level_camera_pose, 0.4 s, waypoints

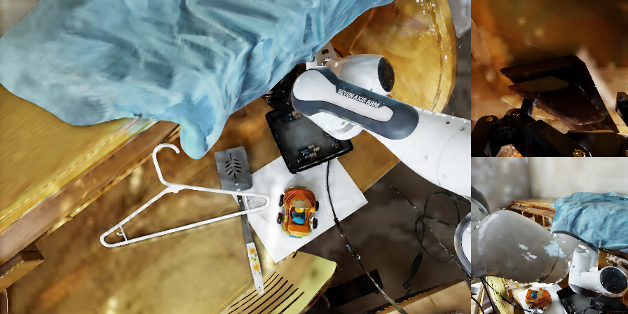R 88 948 431, -61 73 30, -38 6 -92, 81. Camera 968, 0 97 23, 100 0 0
R522737358439573530462506408081

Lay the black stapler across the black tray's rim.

R522738358439573530462506408081
